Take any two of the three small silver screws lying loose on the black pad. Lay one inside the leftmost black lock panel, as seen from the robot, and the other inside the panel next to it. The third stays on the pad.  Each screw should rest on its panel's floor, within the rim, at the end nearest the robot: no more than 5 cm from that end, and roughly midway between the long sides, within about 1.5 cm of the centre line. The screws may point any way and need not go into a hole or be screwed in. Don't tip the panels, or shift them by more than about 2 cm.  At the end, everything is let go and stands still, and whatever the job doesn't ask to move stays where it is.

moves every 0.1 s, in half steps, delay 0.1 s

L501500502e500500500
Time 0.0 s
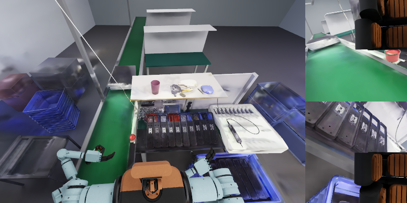C547 R601766346496562578400503493145e600763268 L389765353493535593600500508147e364752286

L506508508501500504500e501500502
L512512517506504508500e504500507
L519514525508506510500e506498512
L527514533511508515500e505496514
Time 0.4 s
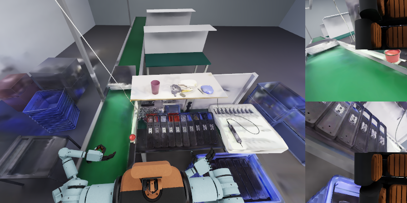C547 R601766346496562578400503493145e600763268 L392766357494530595600505505147e365751287

L534516539516512518500e506496518
L539518544521516523500e510494521
L544518547525518526500e509492523
L550516551528522529500e509490525
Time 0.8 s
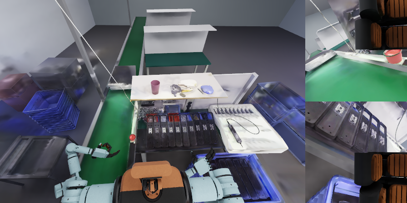C547 R601766346496562578400503493145e600763268 L400769367503512599597522495146e366750292

L554514550533528534500e510488527
L560510549538532538500e510488527
L565506548544536539500e508486527
L568502545548542542500e508484529
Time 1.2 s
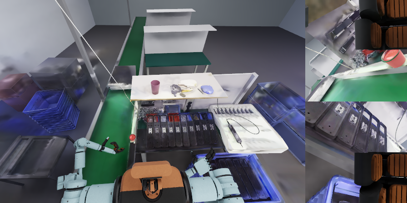C547 R601766346496562578400503493145e600763268 L414770378529485594584552483147e368747298

L571500539551548545500e507480530
L572496533555552548500e507478530
L574490527558558551500e505476530
L574488517560562553500e505474530
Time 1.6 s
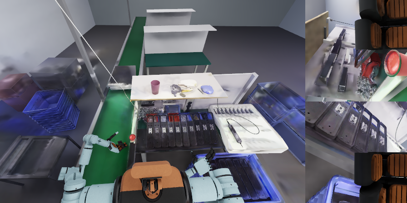C547 R600766346496562578400503493145e600763268 L430769385573469561550585484147e369742304

L574488509560564553500e504472528
L572492500561568557500e502470527
L565490495562572560500e501466529
L558492489560572559500e500466527
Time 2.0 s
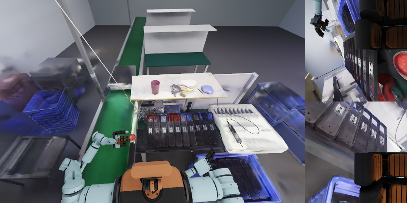C547 R600766346496562578400503493145e600763268 L446766385600494500506599515147e370735311

L551496483560570561500e500466525
L543496481558570561500e498464524
L536498480557568563500e497462522
L527500480557566563500e497462520
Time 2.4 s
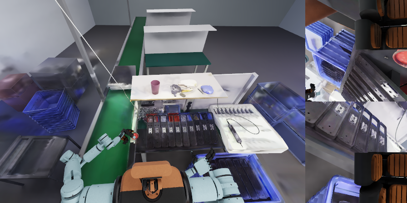C547 R600766346496562578400503493145e600763268 L454766382581543461483581556147e369728315

L521498480554562560500e496462518
L513500478552560557500e494464515
L510496482549556553500e495464513
L508496485546550550500e497466514
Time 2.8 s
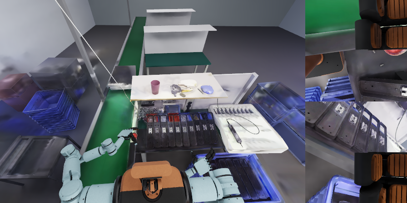C547 R600766346496562578400503493145e600763268 L458766377521591465493538592147e368719320

L505496487541544544500e499470512
L503496486538540540500e498472510
L503496486533536536500e498476508
L505494489528528529500e501480506
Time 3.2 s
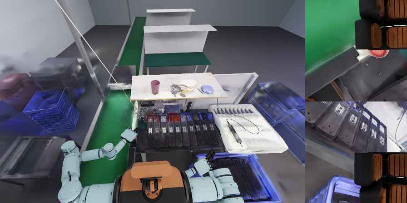C547 R600766346496562578400503493145e600763268 L458764374482598493516510598147e367712322

L504496493522522521500e499484504
L501498494515516516500e500488502
L501498496508508508500e500494502
Le500500500
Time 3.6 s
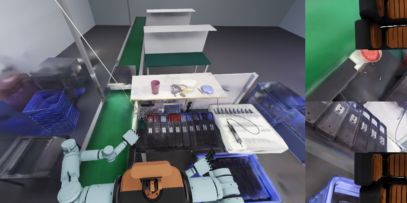C547 R600766346496562578400503493145e600763268 L458764373470595507526501596147e367709323

hold
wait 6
L507508504489494502493
L514516509478486505493
L516516510476484507500
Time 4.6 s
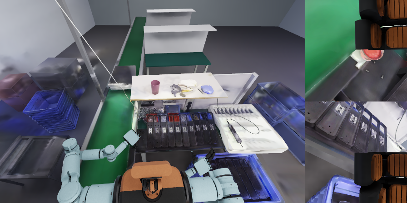C547 R600766346496562578400503493145e600763268 L460766373467594498522510597139e371709325

L516514512476484507500e541516516
L518516510474484506500e543528510
L519518508474484504500
L511510505485490503500
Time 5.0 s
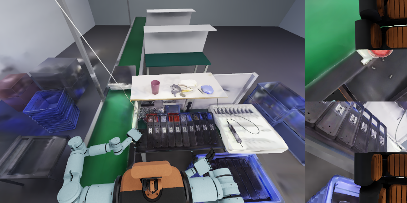C547 R600766346496562578400503493145e600763268 L463770375463590476510529595139e380710329

L509508504487492503500e524524502
L511512507483490504500e533534499
L513510505484488500500
L511510505485490503500
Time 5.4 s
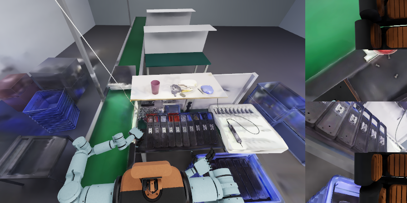C547 R600766346496562578400503493145e600763268 L465771377463586465502539592139e388713330

L509510506487490503500e535524500
L509508506487492503500e534530496
L512508503487492501500
L510506502489492502500
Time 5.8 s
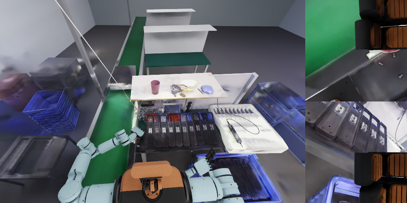C547 R600766346496562578400503493145e600763268 L466773378463581455496547588139e393716330

L507506504489494502500
L505506503491494502500
L505506503491494502500e525510498
L505506503493496503500e523512497
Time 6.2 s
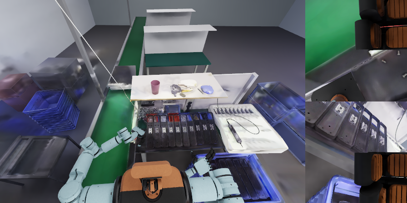C547 R600766346496562578400503493145e600763268 L468774379464577447490553584138e399716330

L506506501494496501500
L504504501
L502502500
L500504500
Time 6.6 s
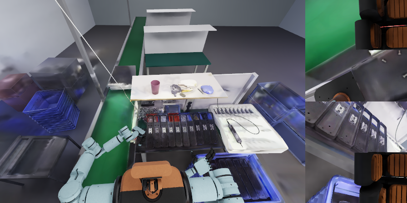C547 R600766346496562578400503493145e600763268 L468775380464575444488555582139e402717330

L500506500
L500506498
L500504500
L500504500
